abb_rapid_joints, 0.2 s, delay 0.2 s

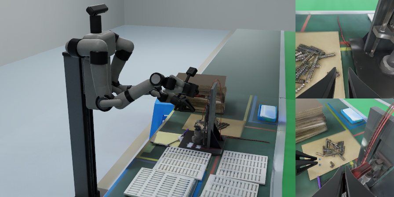R joints -2 6 -10 -124 -19 46 -65, 583 9 290, 43 81 -41, 88 -47 0, 4. L joints 31 7 -3 -128 -6 28 -10, 535 161 126, 93 -13 -36, -14 -99 0, 17. Torso joints 709. Base. Camera 909 -1656 868, -31 89 -34, 94 33 0
T_ROB_R: MoveAbsJ [-1.7,6.1,-9.9,-124.0,-18.5,46.1,-64.6], vmax, fine, tool0;
T_ROB_R: g_MoveTo 3.8;
T_ROB_L: MoveAbsJ [30.5,7.0,-2.6,-128.1,-6.4,27.7,-9.9], vmax, fine, tool0;
T_ROB_L: g_MoveTo 16.8;
Set_torso [709.0];
Set_base [0.0,0.0,0.0];

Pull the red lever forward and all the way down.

T_ROB_R: MoveAbsJ [-0.1,6.3,-10.0,-123.8,-18.5,43.7,-64.0], vmax, fine, tool0;
T_ROB_R: g_MoveTo 4.4;
T_ROB_L: g_MoveTo 17.2;
